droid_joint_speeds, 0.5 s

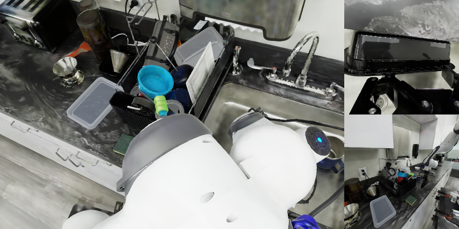R joints -66 30 26 -132 8 146 -47, 397 -239 140, 3 38 -93, 4 93 38, 83. Camera 50 -221 1046, 48 26 -83, 27 -95 -14

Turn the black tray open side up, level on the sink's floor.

[-0.01, -0.08, 0.02, -0.03, 0.01, -0.04, 0.02, 0.06]
